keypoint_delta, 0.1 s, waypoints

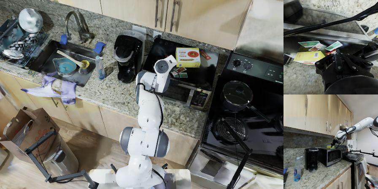R 141 1285 991, 11 80 59, -98 0 18, 0. Camera 1617, 0 85 53, 100 0 0

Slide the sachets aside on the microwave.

R555494507506502496497501498
